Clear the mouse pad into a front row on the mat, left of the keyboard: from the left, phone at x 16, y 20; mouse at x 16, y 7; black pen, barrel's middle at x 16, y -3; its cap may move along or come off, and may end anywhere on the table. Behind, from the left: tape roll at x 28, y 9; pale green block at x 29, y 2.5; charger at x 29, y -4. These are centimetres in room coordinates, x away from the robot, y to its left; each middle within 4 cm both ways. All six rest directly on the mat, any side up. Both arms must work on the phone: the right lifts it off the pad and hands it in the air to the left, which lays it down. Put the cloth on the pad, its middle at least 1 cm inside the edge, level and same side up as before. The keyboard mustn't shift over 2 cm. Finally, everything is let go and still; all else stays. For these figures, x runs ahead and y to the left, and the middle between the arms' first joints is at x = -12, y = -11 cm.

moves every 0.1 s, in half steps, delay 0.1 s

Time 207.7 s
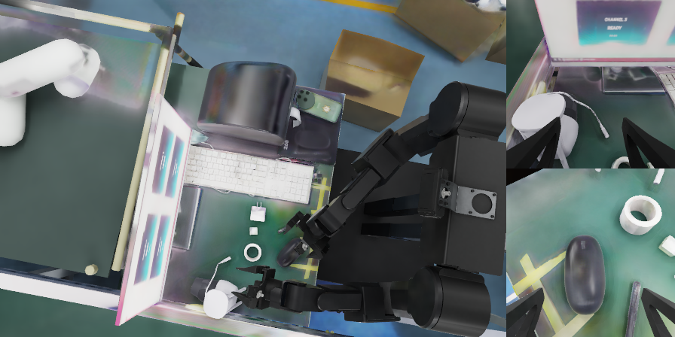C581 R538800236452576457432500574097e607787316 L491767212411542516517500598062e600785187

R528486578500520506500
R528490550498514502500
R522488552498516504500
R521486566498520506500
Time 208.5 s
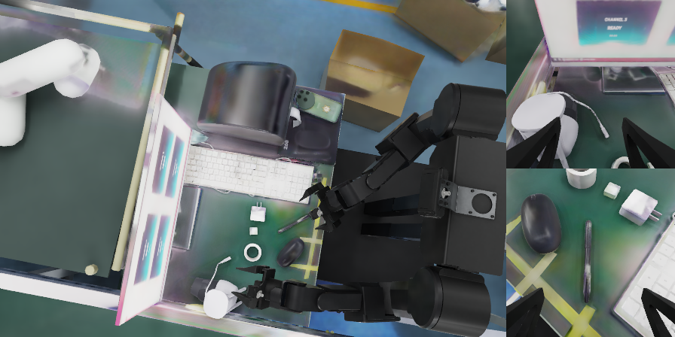C581 R547800258442575469452498588097e627786329 L491767212411542516517500598062e600785187

R528488584500524506500
R530496554500514500500
R522488554500514502500
R519484568498520506500
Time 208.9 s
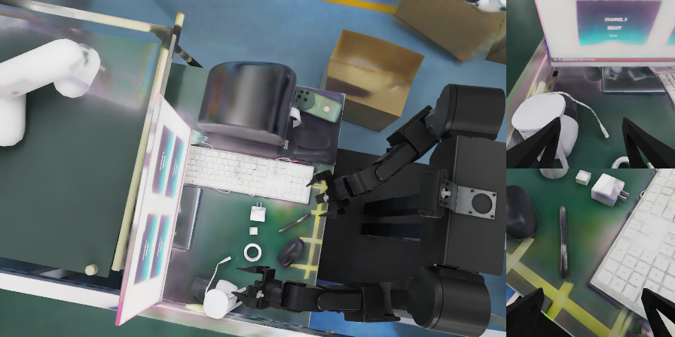C581 R551800269437574476462498593097e637783333 L491767212411542516517500598062e600785187

R530488584500524506500e574474528
R530496558500516500500e559480516
R522488554500516502500
R517482567500520506500
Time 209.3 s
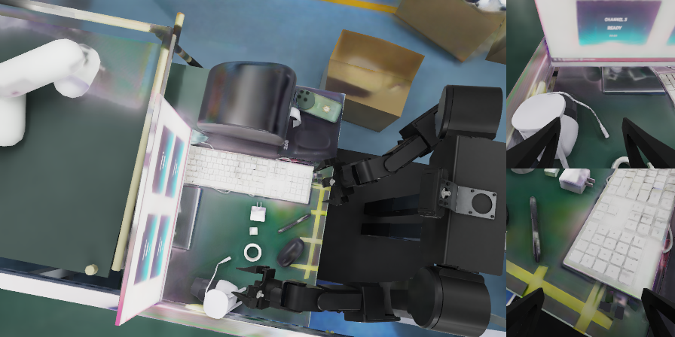C581 R556800281434573484474498597097e647780337 L491767212411542516517500598062e600785187

R530486582500522506500
R530494556500514502500
R526492554500514500500
R521484564498520504500
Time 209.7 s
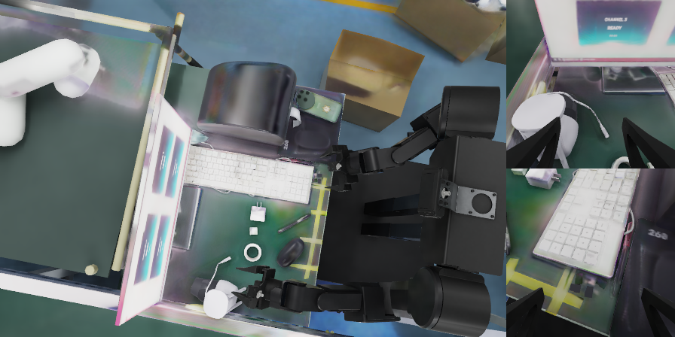C581 R560800292431572491485497599097e654776341 L491767212411542516517500598062e600785187

R530486580500522504500
R528492554500514502500
R522488554500514502500
R521484562498518504500
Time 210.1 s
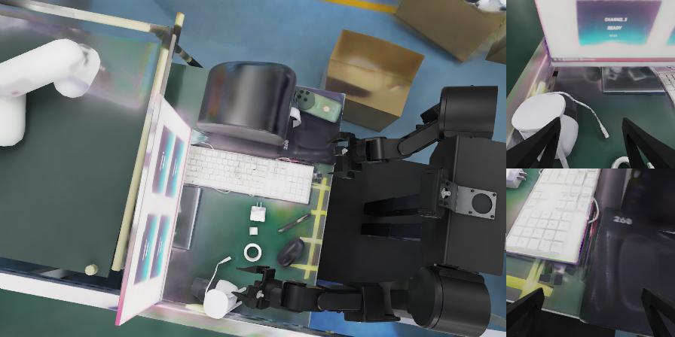C581 R564799304429571500498498600097e662770345 L491767212411542516517500598062e600785187

R530486580502522504500
R526490554502514502500e541468511
R522488552500514502500e538470507
R523484562498520504500
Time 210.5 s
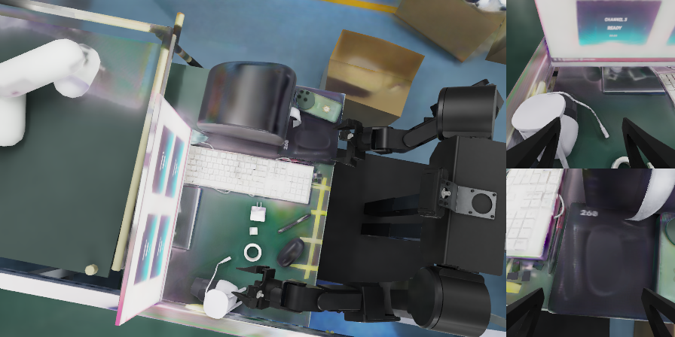C581 R568799315429570508510498599097e668764348 L491767212411542516517500598062e600785187

R530486578502522504500
R522488554502514502500
R522488554502514502500
R520484558500516506500
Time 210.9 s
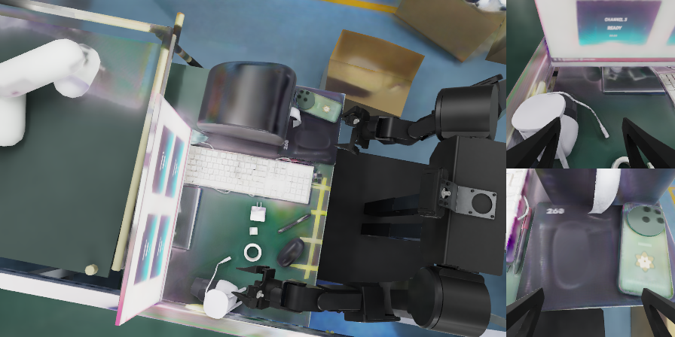C581 R572798327430569517523499597097e674758350 L491767212411542516517500598062e600785187

R527488566502516502500
R522488554502514502500
R510486531502508504500
R503498520500504502500
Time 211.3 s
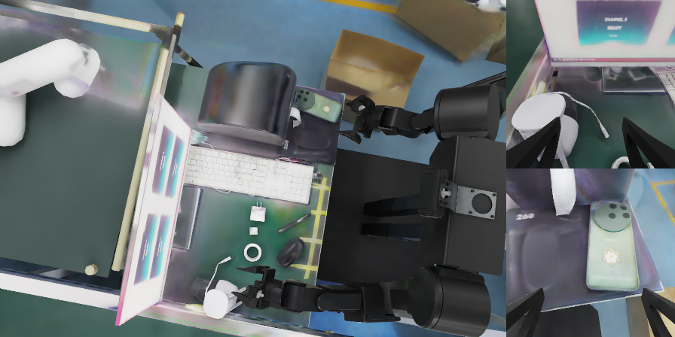C581 R576798337431568524533500594097e678754352 L491767212411542516517500598062e600785187

R497506520500504502500
R494510526
R496518522
R494514522502504498500e498504496
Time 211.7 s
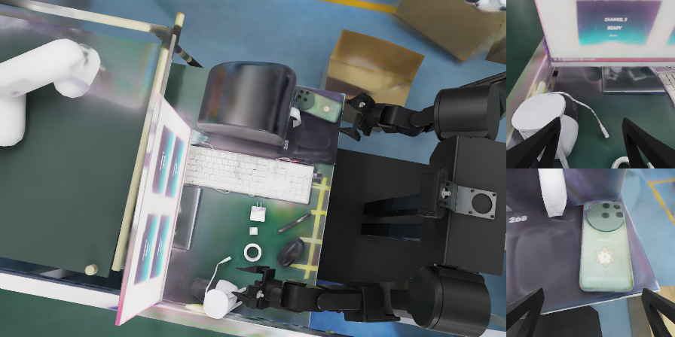C581 R576800339431567525535501594097e679753352 L491767212411542516517500598062e600785187

R494510522e498506494
R494510522
R497514516500504500500
R497512514
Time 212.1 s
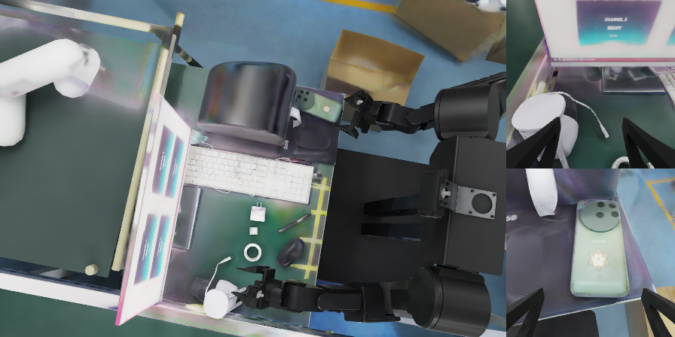C581 R576802342431568526535500593097e678754352 L491767212411542516517500598062e600785187

R497506510
R500502506
R500500504
R500500504
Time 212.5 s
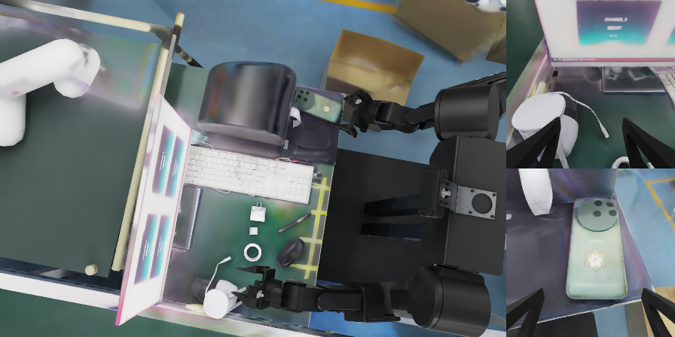C581 R575803343431568527536500593097e678754352 L491767212411542516517500598062e600785187

R500500504
hold
hold
hold
hold
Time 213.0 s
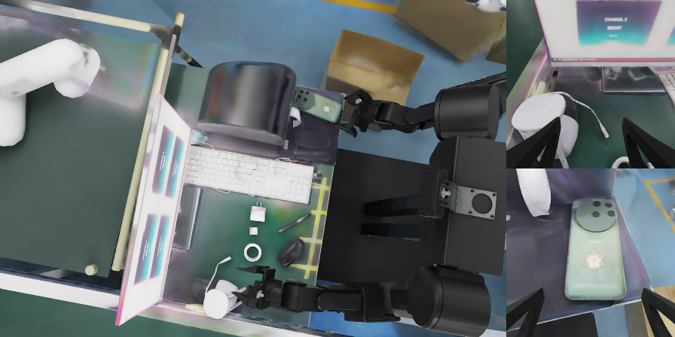C581 R575803343431567527537500593097e677754352 L491767212411542516517500598062e600785187

R485514507
R475524512
R471524518
R479520514
R485518511
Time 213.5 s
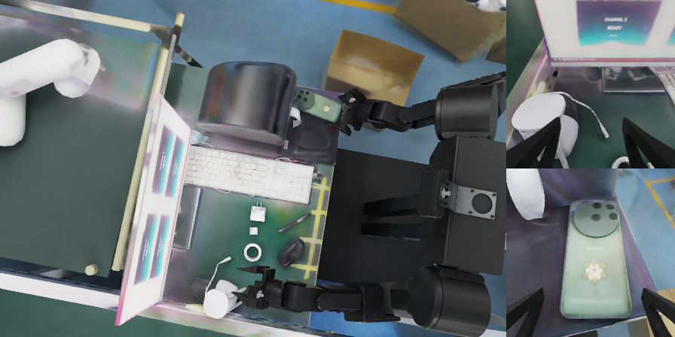C581 R571806345431567527537500593097e674757352 L491767212411542516517500598062e600785187

R487514509
R487512507
R490510505
R490510505
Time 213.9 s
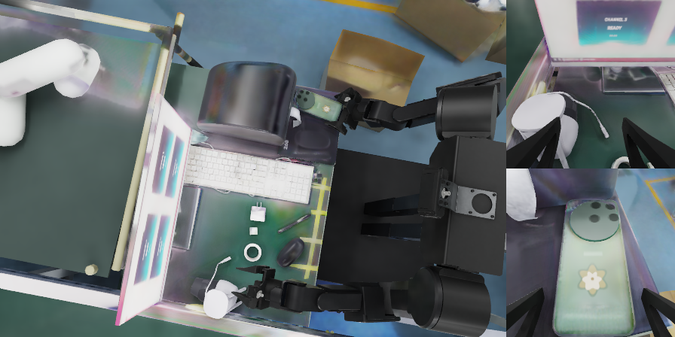C581 R568809347431567527537500593097e672759353 L491767212411542516517500598062e600785187

R490510503
R492508503
R496504500
hold
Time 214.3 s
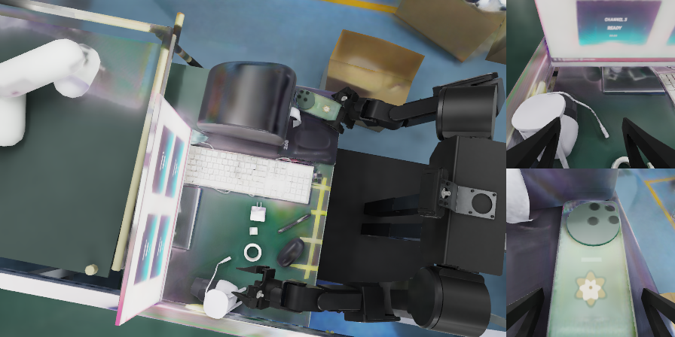C581 R567810348431567528537500593097e670760353 L491767212411542516517500598062e600785187

hold
hold
R500502496
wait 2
R500502500500498500460
R500502500500498500460
R502500502502500500460
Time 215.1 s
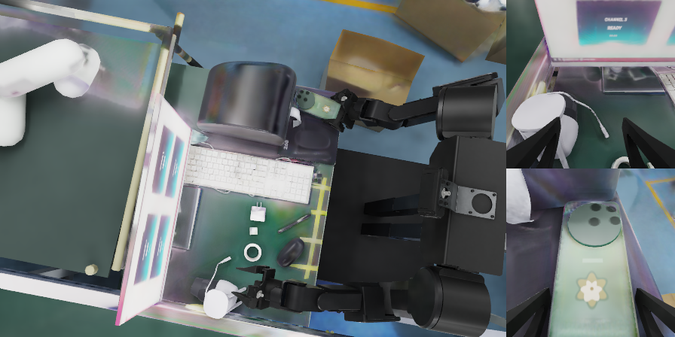C581 R566810347431567527537500593079e670760353 L491767212411542516517500598062e600785187

R502500502502500500460
R502500500500500500460
R502500502500500500460
R521480493
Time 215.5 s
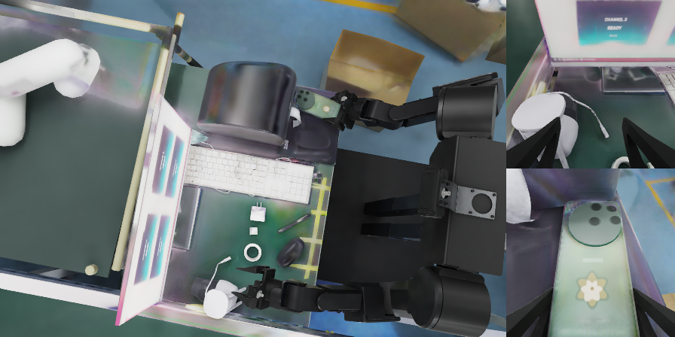C581 R566810347431567527537500593075e671759353 L491767212411542516517500598062e600785187

R539460487
R556440474
R550422470
R519432483501498508490
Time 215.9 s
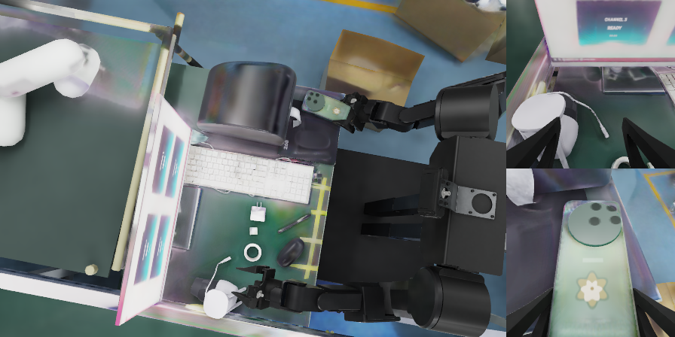C581 R576807345434570527538499593075e676755352 L491767212411542516517500598062e600785187

R496454494501496508490
R484470501501498508490
R484472503501498508490
R484474501501498508490
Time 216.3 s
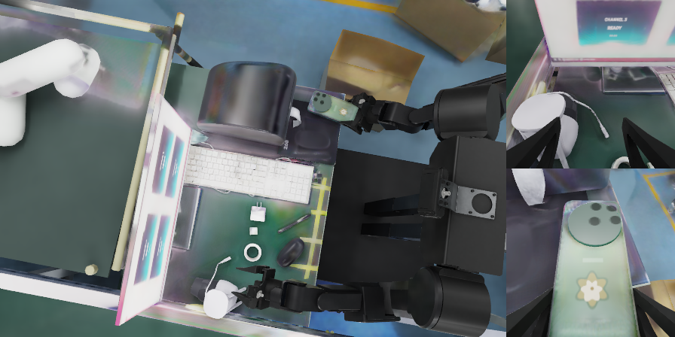C581 R579804343434570527537499593075e680752351 L491767212411542516517500598062e600785187

R484474501501498508490
R486478501502498506490
R490486503
R496492502
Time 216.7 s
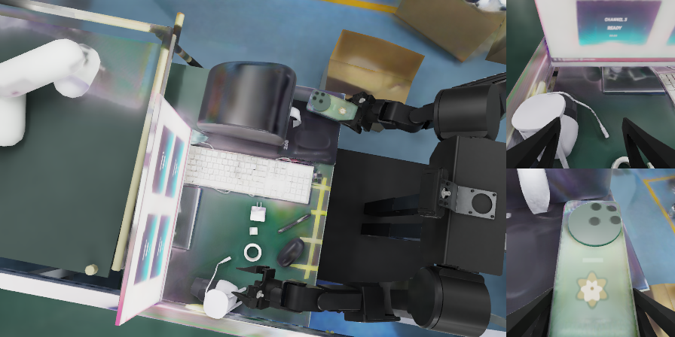C581 R577801343432568527537500593075e680752352 L491767212411542516517500598062e600785187

hold
hold
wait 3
R499498492506492502490 L500500500500500502539
R497496486512482505490 L500500500500500502539
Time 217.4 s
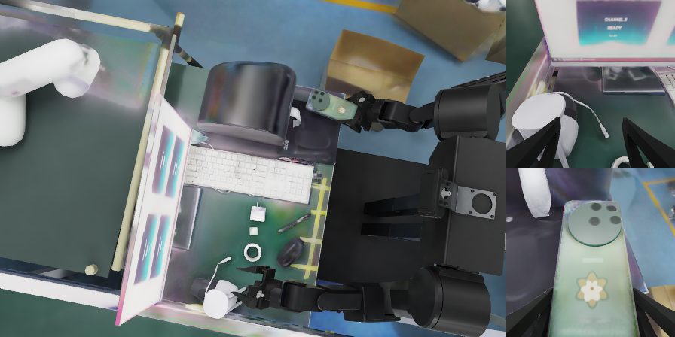C581 R576800343430566528536499593075e680751353 L491767212411542516517500598068e600785187

R500500476516474507490 L502504500500500500526
R506506470518470505490 L502504500500500498506
R512514471520470503490 L502504500
R512516475522470504490
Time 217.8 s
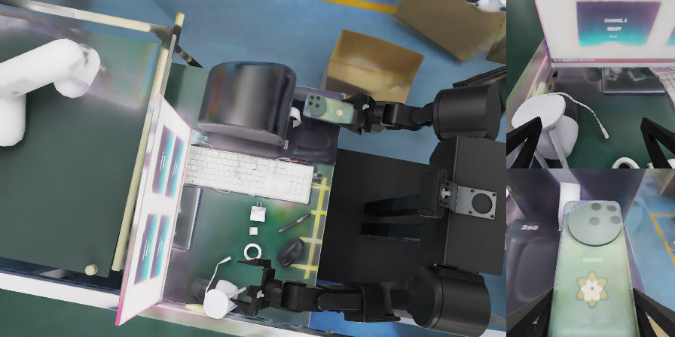C581 R573795339419555522519489598075e679749356 L491766212411542516517500598100e600785187

R512518475522470504490
R510518475522470504490
R510518475520470501490
R510518475522470504490
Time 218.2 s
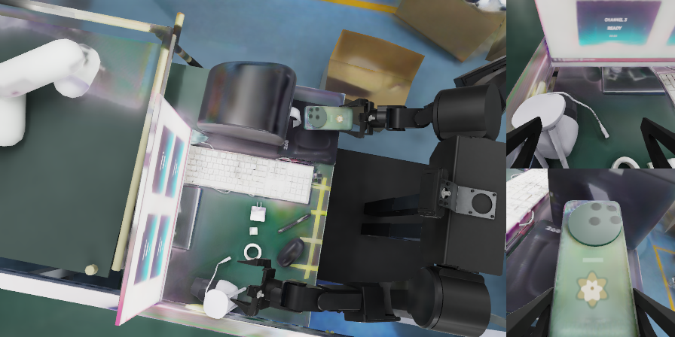C581 R572793334411545511499474597075e678745362 L491767212411542516517500598100e600785187

R510516477522470504490
R510518477520470503490
R508514477524468506490
R506516478524470504490
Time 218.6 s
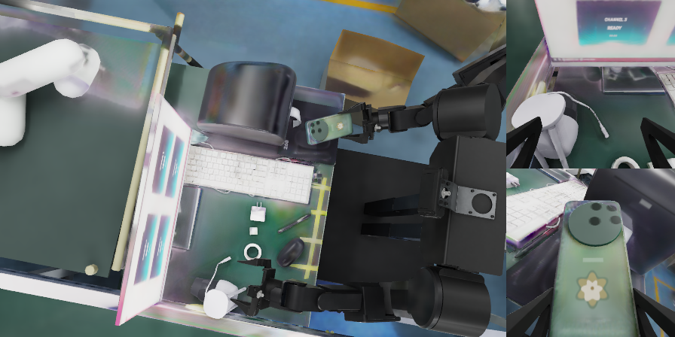C581 R572791328407537496480458588075e675742367 L491767212411542516517500598100e600785187

R504516478522472506490
R499510480521470508490e483496519
R497510480521470508490
R499508484523472508490
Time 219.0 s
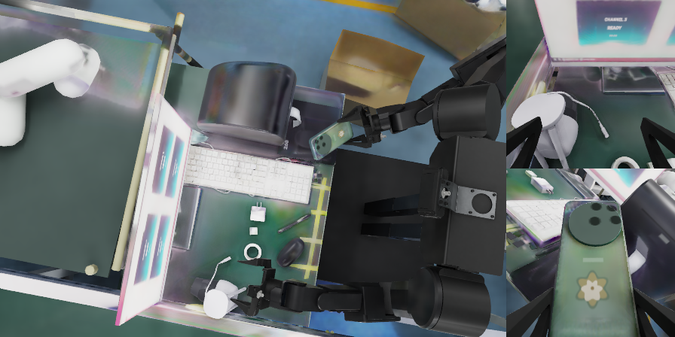C581 R572790321407532480464443574075e671740372 L491767212411542516517500598100e600785187

R493506483523472510490
R494506477521470508490
R486506475521472508490
R480502474523472510490
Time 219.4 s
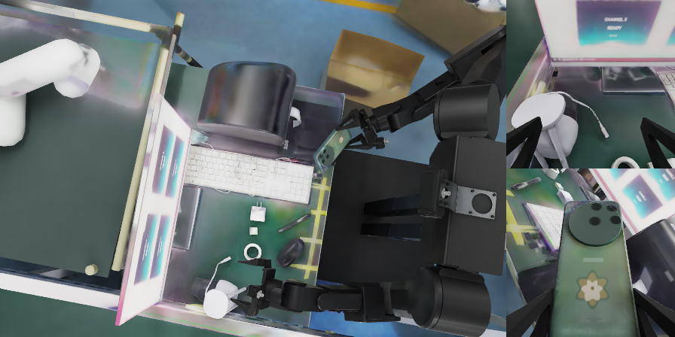C581 R571788316411529464455429554075e666739376 L491767212411542516517500598100e600785187

R470498470521470512490
R466494467521470512490
R456488465521470512490
R453480458519470511490
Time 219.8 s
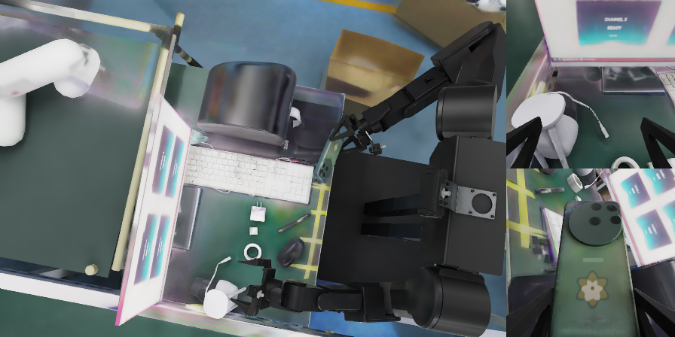C581 R565788310419530450451418531075e657742380 L491767212411542516517500598100e600785187

R443470452517470515490
R442468450517470515490
R458478465509482511490
R459476463505484510490
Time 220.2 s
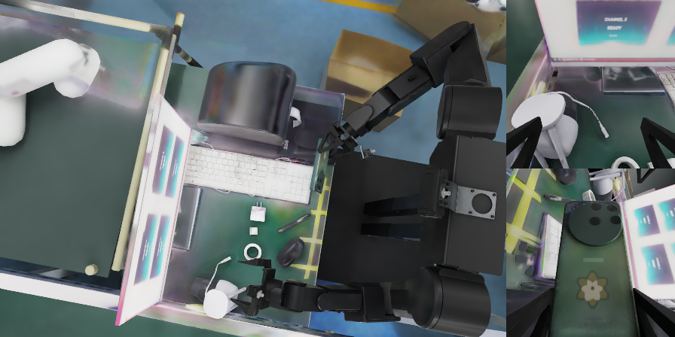C581 R556785303428533439453412507075e644747382 L491767212411542516517500598100e600785187

R456482451509478509490
R445474452507482513490
R439466457505484514490
R451480454508482507490
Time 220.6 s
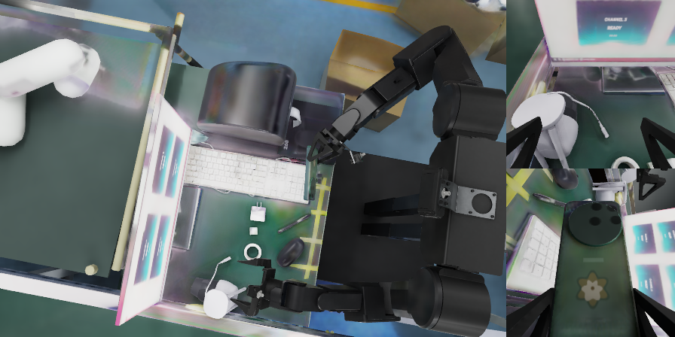C581 R547782297435535433458409493075e633751382 L491767212411542516517500598100e600785187

R449480452505482508490
R456482467503488508490
R466496475504494502490
R474504476504494500490
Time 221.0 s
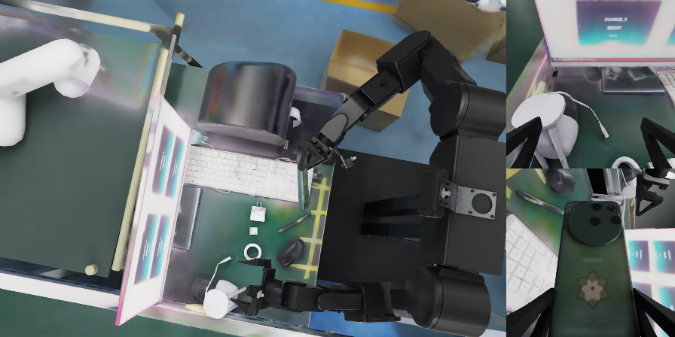C581 R540777291441536428465408484075e622755380 L491767212411542516517500598100e600785187

R470500476500494502490
R471500482500496502490
R475506486502498500490
R479506486502496500490
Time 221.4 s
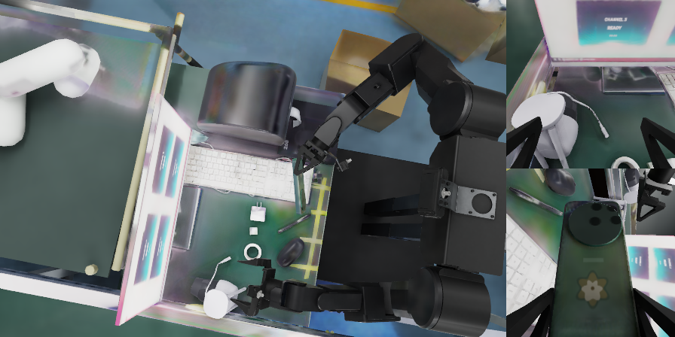C581 R537776287444538426467408478075e615756379 L491767212411542516517500598100e600785187

R477502484
R477504486500498500490
R479504486
R483506489
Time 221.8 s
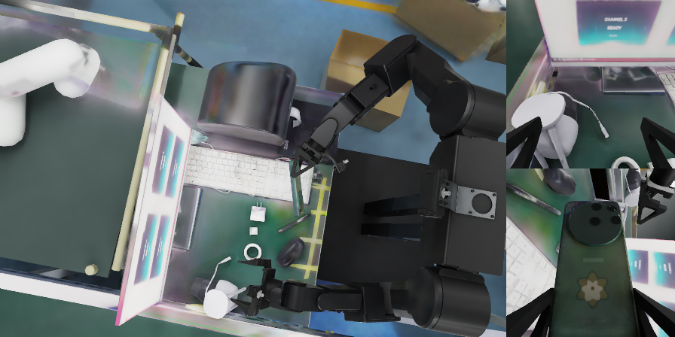C581 R534776286446538425469408475075e612756378 L491767212411542516517500598100e600785187

R487506491
R490508493
R490508493
R490508493
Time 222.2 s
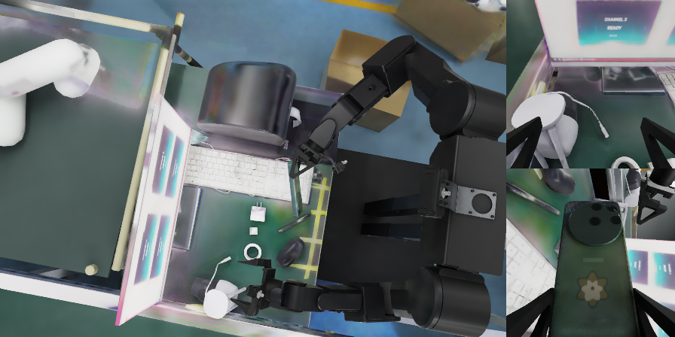C581 R533776285446539425469408475075e611757377 L491767212411542516517500598100e600785187

R492504495
R496502498
hold
hold
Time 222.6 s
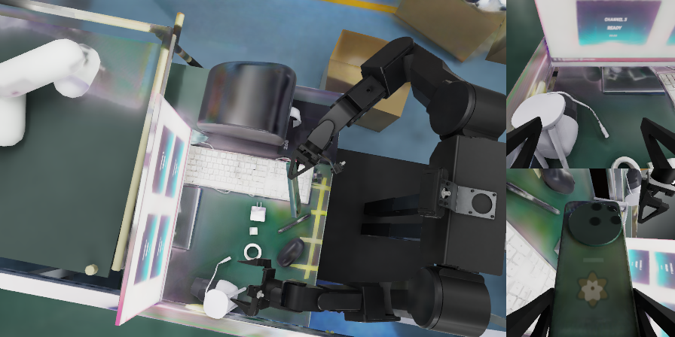C581 R532776285446538425468408476075e610757377 L491767212411542516517500598100e600785187

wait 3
L500500498498500502500e504500498
L502504496494498506500e510500497
L506508494485498509500e519498493
L512512497479498512500e529496488
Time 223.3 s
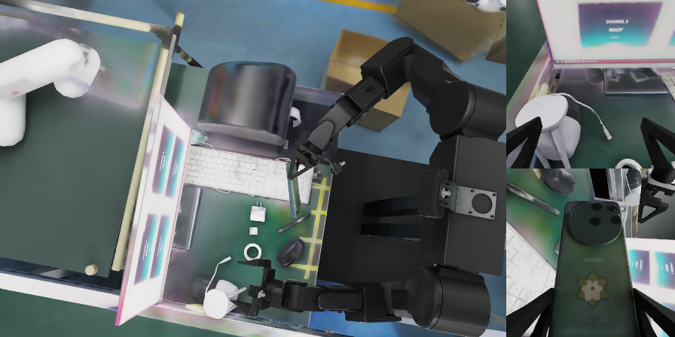C581 R532776285446538425468408476075e610758377 L491767211409540513516503599100e602784186

L514512499473500518500e535494485
L522514504466504520500e541492483
L527514510464508521500e547490481
L535512521460512525500e550488478
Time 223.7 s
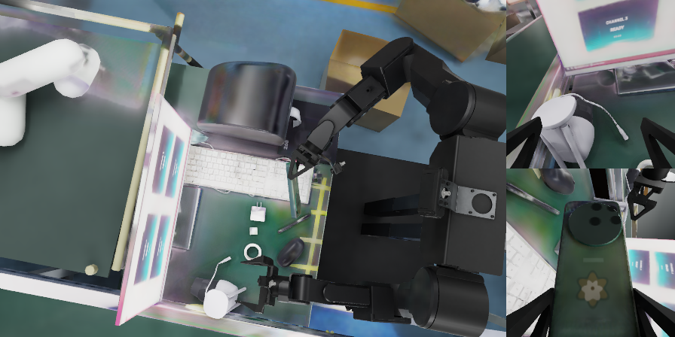C581 R532776285446538425468408476075e610758377 L494769211404528506513525596100e609784185

L542512531458518527500e552484474
L551514544458526527500e554482472
L560516555456530527500e556480474
L569522565456536523500e554478474
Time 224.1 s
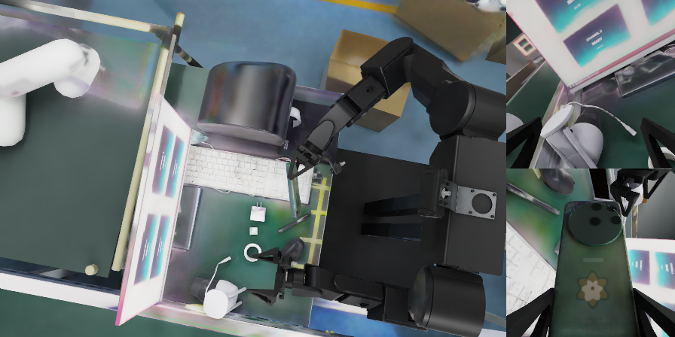C581 R532776285446538425468408476075e610758377 L503770218401509513516557581100e620781181

L577526576458540521500e552476474
L583526574462542519500e548474473
L589528577467546516500e546474477
L591532571469544514500e542474479
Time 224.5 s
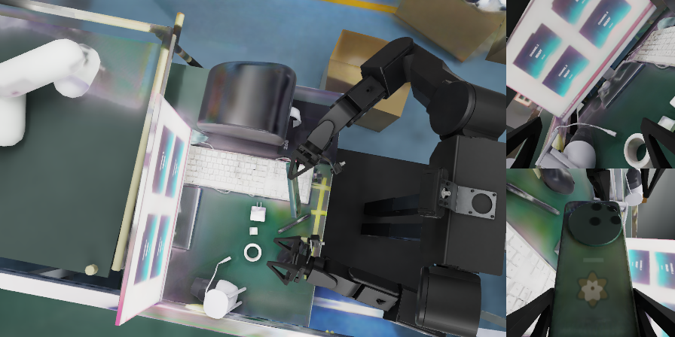C581 R532776285446538425468408476075e610758377 L518775233408501539524580555100e630777178

L587528565473542510500e536476481
L582526556477538506500e530478480
L569520543483532507500e523482484
L554512532488524505500e515486485
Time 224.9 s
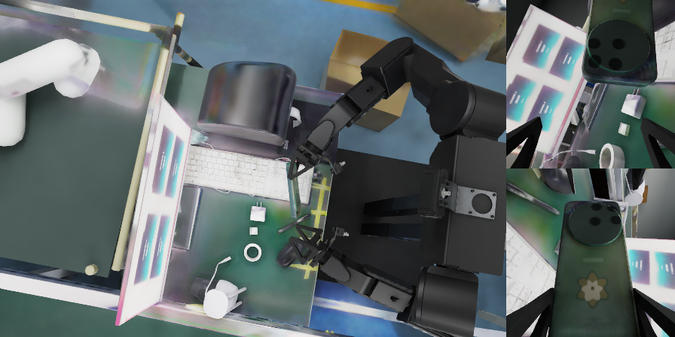C581 R532776285446538425468408476075e610758377 L535781246422504562530590532100e638773175

L531508516492514503500e507490488
L514500507496508502500e501496492
L504498500
L502496500
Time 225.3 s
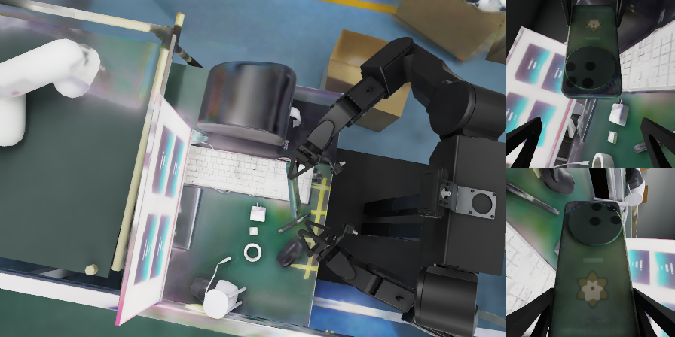C581 R532776285446538425468408476075e610758377 L541783249427506568532591526100e640771174

L502494500
L500494500
L500494500
L500496498
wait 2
